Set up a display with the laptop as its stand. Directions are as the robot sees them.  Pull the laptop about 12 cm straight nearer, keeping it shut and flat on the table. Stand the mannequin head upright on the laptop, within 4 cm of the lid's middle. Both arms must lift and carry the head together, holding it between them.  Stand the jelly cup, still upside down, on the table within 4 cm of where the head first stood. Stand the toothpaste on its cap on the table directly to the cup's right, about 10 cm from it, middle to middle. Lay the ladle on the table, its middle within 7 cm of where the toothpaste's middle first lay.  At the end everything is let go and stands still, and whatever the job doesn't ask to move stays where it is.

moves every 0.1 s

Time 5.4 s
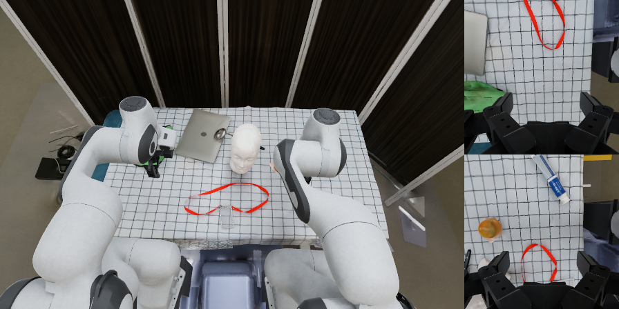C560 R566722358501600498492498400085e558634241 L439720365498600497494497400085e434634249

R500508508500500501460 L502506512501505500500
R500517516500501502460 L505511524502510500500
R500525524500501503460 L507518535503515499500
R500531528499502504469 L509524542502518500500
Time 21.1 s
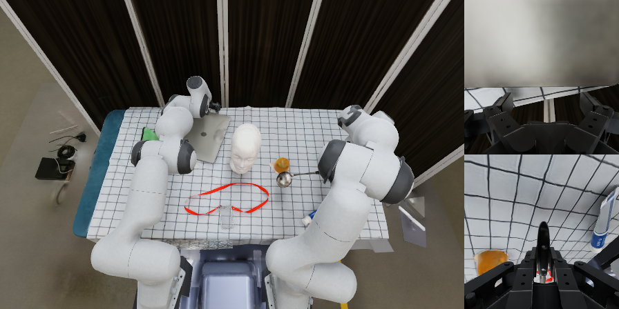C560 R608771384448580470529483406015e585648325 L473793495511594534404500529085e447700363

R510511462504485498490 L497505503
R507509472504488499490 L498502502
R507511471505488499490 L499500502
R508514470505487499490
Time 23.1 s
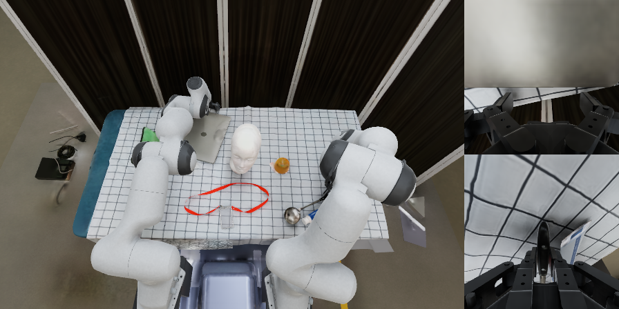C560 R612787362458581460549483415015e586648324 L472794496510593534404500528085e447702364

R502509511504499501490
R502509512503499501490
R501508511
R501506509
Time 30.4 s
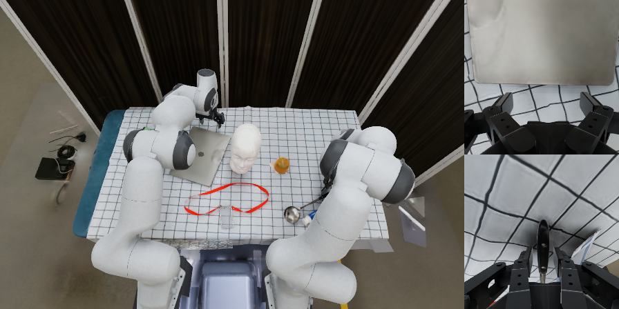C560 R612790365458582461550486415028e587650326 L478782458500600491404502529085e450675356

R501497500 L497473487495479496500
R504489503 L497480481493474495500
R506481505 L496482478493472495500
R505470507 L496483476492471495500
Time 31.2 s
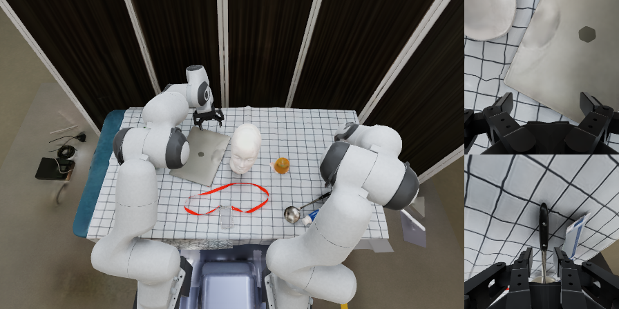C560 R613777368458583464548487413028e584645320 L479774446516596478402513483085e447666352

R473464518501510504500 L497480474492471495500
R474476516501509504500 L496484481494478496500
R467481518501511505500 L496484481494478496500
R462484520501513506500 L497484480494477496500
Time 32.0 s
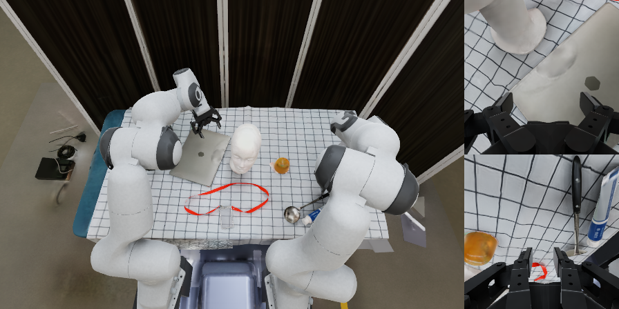C560 R599767378449582474532490406028e580640315 L480768435532591473415515450085e443657346

R465485520503512504500 L496486485495478497500
R463485523504514504500 L496485484495476497500
R469488520504512504500 L496488488496479497500
R467487521504513504500 L496487487496478497500
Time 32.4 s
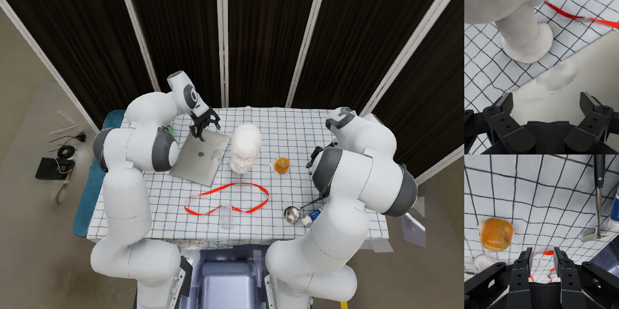C560 R588763384444581482521492402028e577638313 L481765429540587473426513434085e442652342

R464486523504514504500 L496486486496476497500
R470489520503512503500 L496488490497479498500
R467487522503513503500 L495487488496478498500
R464486524503514504500 L496486486496476498500
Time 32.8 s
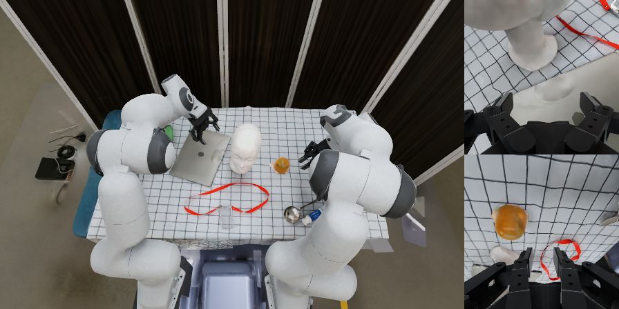C560 R579760390441580490509495401028e574636311 L482762425547584474438511422085e441648338

R470488521503512504500 L495488490497479498500
R467488521504512504500 L495487488496478498500
R464487523504513503500 L495486486495476498500
R470489519503511503500 L494488490496478499500
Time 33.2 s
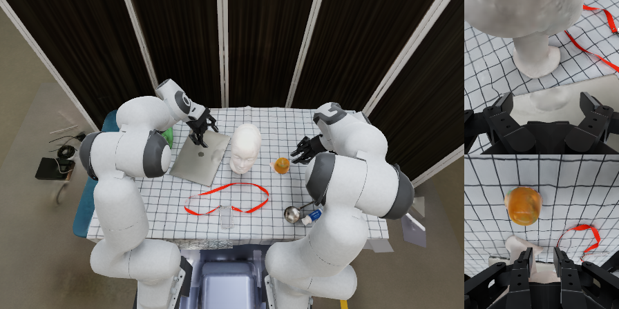C560 R570757396438579498499497400028e572635309 L483759420554581477452508413085e440644333

R466489517503510503500 L495488488496477498500
R466490516503509503500 L495487487496477498500
R470492514503507502500 L495488489496479499500
R471493512502506502500 L498488489496479499500
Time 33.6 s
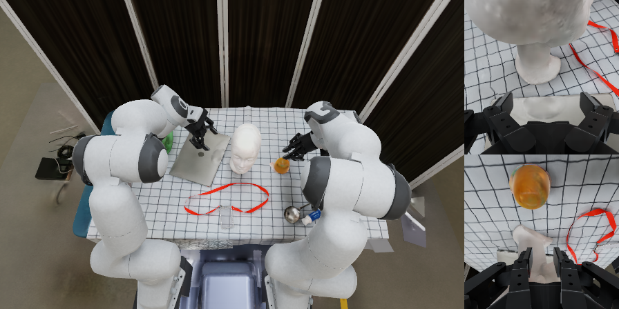C560 R561755400438578503492498400028e569634307 L484757415560578482466504406085e439640328

R474494510502505502500 L501489490496480499500
R477494510502505502500 L503489491497481499500
R482495508502504502500 L502491493498483500500
R485495507502503502500 L502493497499486501500
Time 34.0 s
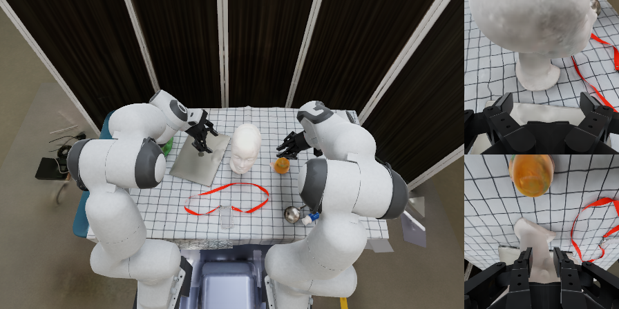C560 R555754401437578505490498401028e567633306 L486755411563576486478500403085e439638324

R488496506502503502500 L502495500500489501500
R489496506502503502500 L503496502500491501500
R489496506501503502500 L504497503500492502500
R489496506501502502500 L505497504500492502500
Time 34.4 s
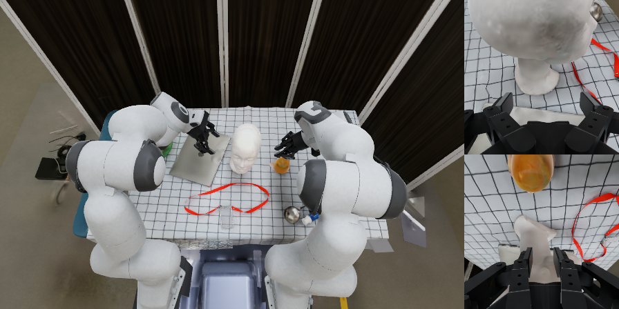C560 R553754401437578505489498401028e567633306 L488754410564575486480499402085e439637322

R489496506501502502500 L505497505501492502500
R491496507502502502500 L502497506501492502500
R494496507502502501500 L498497506501493502500
R495497506502502501500 L495497506501493502500
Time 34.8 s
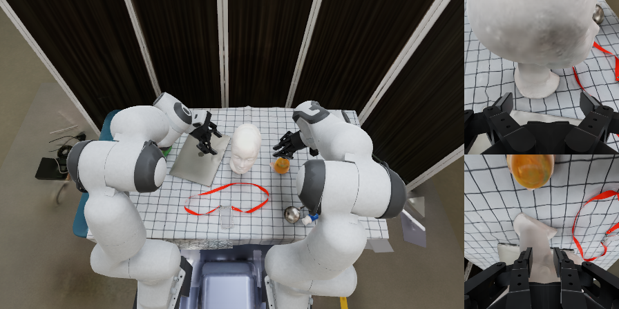C560 R552754402437578505489498401028e566633306 L491754409564576487481499402085e440636321

R496497505502502502500 L494497507501493502500
R496496505502502502500 L494497507501493502500
R496496505502502502500 L494497507501493501500
R497497504 L495497505501495501500
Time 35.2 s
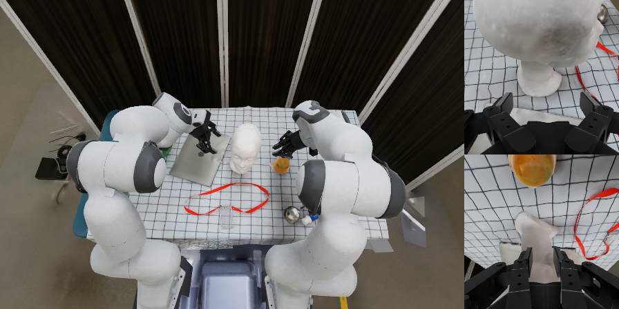C560 R551754402437577507488499401028e566633306 L490754410564576489484499401085e440636321

R498498503 L497498503501496501500
L497499501
hold
hold
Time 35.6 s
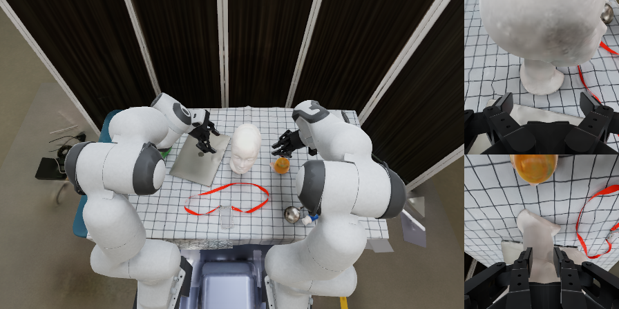C560 R550753403436577508487499401028e566633306 L489753411564577492488500401085e440635320

hold
hold
hold
R490500502500500500540 L512501501
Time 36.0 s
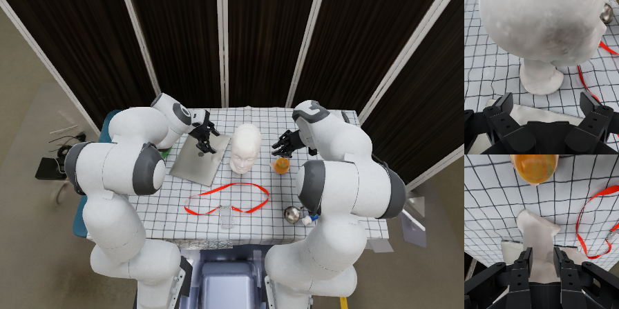C560 R550753403436577508487500401030e566633306 L489753411564577492488500401085e440635320

R479500504500500500540 L523501500
R467500506500500500540 L535501500
R459501508499501500540 L543501500500501500500
R462501507499501499534 L539502501
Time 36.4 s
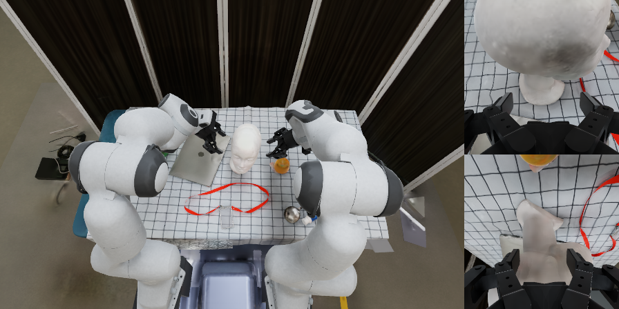C560 R542753405436576509488502401065e565633306 L498753409563577492488500401085e442635319

R469501506498502499525 L531502502
R478501504498502499515 L521503505
R485501503497502500506 L515503506
R489501503497502500500 L513504507
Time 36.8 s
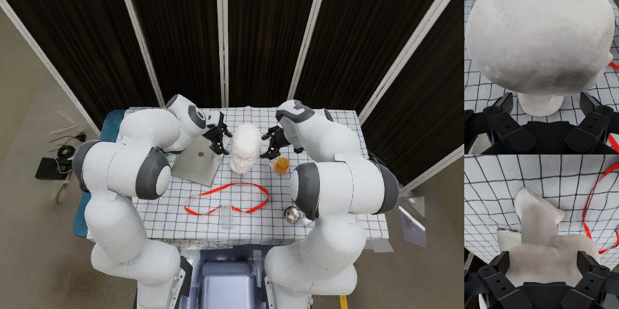C560 R535753406436576509489502401085e563633306 L503753408563577492487500401085e444635319

R489501503497502500500 L514504507
R488502504498502500500 L515504507
R485502504498502500500 L517504506
R485501503 L516504506
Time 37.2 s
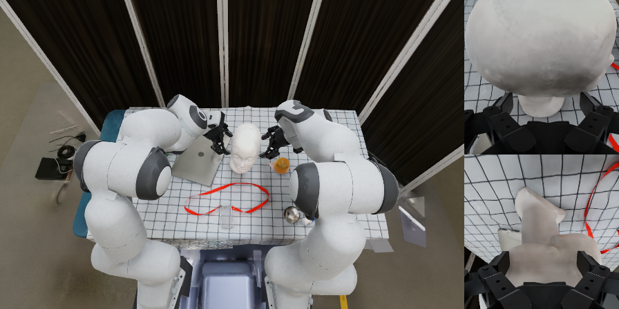C560 R535753406436577510487502401085e563633306 L504753409563578493488501401085e444635319

R485501502497501500500 L516504505
R486495501497500500500 L516498504
R486489500497500500500 L516492504499502498500
R485480500497500500500 L515482504499502498500
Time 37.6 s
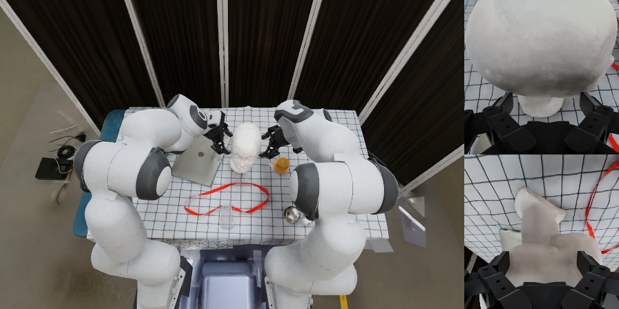C560 R535752407437577511486502401085e562633306 L504752409563578494489500401085e444635318

R485471500 L515474504499503498500
R480465500497499501500 L509466503499503498500
R475461500496498501500 L503461502498503499500
R461466501495497501500 L490464504498504499500
